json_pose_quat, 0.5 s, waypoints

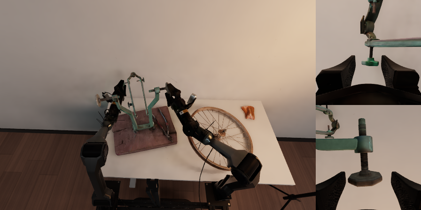R 427 -58 407, 92 36 16, -15 -8 99, 75. L 591 200 303, 94 -29 17, 16 -5 -99, 44. Camera -93 33 1041, 57 -4 -82, -9 -100 -2
{"right": {"position": [0.427, -0.058, 0.407], "rotation": [0.425, 0.370, 0.530, 0.633], "gripper": 0.075}, "left": {"position": [0.591, 0.200, 0.303], "rotation": [0.453, -0.383, 0.518, -0.616], "gripper": 0.044}}

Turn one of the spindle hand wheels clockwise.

{"right": {"position": [0.472, -0.052, 0.378], "rotation": [0.433, 0.363, 0.526, 0.636], "gripper": 0.074}, "left": {"position": [0.634, 0.204, 0.277], "rotation": [0.457, -0.383, 0.513, -0.617], "gripper": 0.043}}
